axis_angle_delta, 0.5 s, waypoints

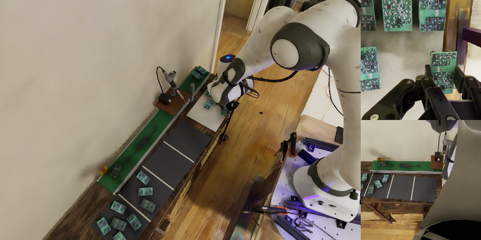R 435 -229 45, -17 1 -99, -98 4 17, 34. Camera 311 430 993, 27 -43 -86, -85 -53 0

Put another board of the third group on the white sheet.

position: 1.1 -0.1 -1.5; rotation: 0.04 -0.94 0.34 1.7; gripper: 0.0
